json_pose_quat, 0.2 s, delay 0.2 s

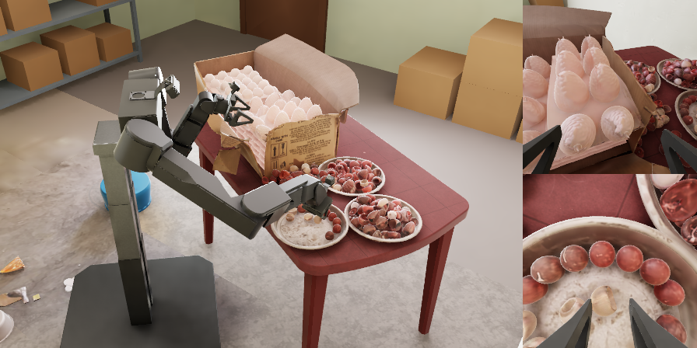R 567 -113 42, 30 23 -93, 65 -76 2, 37. L 360 240 264, 93 1 -37, 0 -100 -1, 99. Camera 172 -1542 1217, 11 82 -56, 99 -13 0
{"right": {"position": [0.567, -0.113, 0.042], "rotation": [0.057, -0.919, -0.344, -0.185], "gripper": 0.037}, "left": {"position": [0.360, 0.240, 0.264], "rotation": [0.005, -0.828, 0.000, -0.560], "gripper": 0.099}}

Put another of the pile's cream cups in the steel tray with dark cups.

{"right": {"position": [0.571, -0.107, 0.063], "rotation": [0.057, -0.917, -0.349, -0.182], "gripper": 0.036}}
